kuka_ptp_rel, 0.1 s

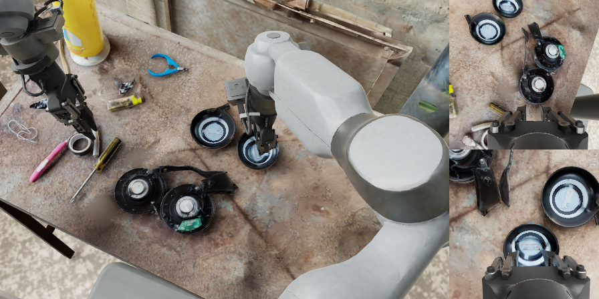R joints 37 69 -98 70 27 -10 -61, 560 -111 44, 0 1 -100, 85 53 0, 43. L joints -73 -58 136 -99 -91 19 46, 405 187 171, -14 -41 -90, -88 -37 30, 25. Camera 102 -208 960, 41 16 -90, 36 -93 0

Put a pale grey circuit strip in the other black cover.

R: PTP_REL {A1 -0.13, A2 0.15, A3 -0.14, A4 -0.11, A5 0.01, A6 0.12, A7 0.15}
R: GRIP(43.3)
L: GRIP(26.0)
